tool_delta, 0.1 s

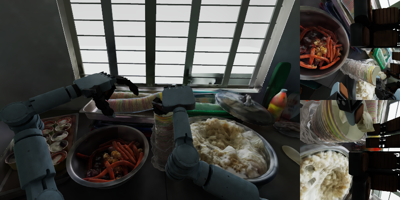R 79 299 533, 4 93 37, -44 34 -83, 24, tips -73 -78 103, -74 -112 111, -51 -121 109, -14 -81 61, 5 -92 53. L -117 250 464, 23 97 7, 46 -17 87, 115, tips -79 57 118, -103 184 107, -80 198 102, -12 82 61, 8 92 53. Base. Camera 617, 0 44 90, 100 0 0

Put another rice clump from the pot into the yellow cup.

R501501503500500500499t500500500m500501500r500500500 L500500500500500500501t501501500i500499500m500500500r500500500l500500500 B500500500
